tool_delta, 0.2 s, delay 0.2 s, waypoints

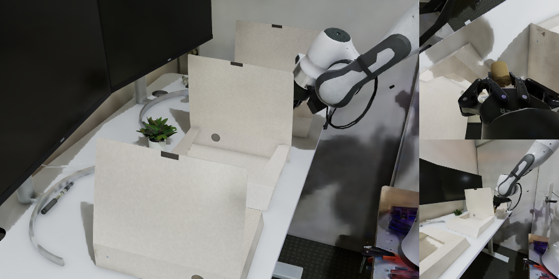R 227 651 1282, -32 88 34, -71 1 -71, 52. Camera 745, 0 50 87, 100 -1 0

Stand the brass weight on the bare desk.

R509506527501494503482
